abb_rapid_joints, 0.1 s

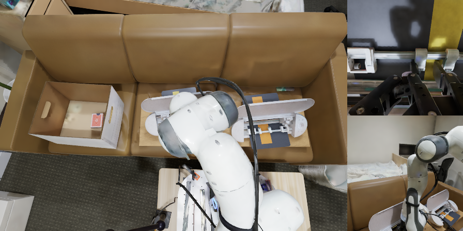R joints 31 58 -2 -131 5 199 19, 426 192 114, 19 2 -98, -13 99 -1, 29. Camera 155 203 1242, 26 4 -96, 0 -100 -4
MoveAbsJ [31.0,58.1,-1.9,-131.2,5.0,199.4,18.7], vmax, fine, tool0;
g_MoveTo 28.8;

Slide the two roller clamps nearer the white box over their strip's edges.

MoveAbsJ [31.6,57.6,-1.6,-131.0,5.9,197.8,19.0], vmax, fine, tool0;
g_MoveTo 29.0;
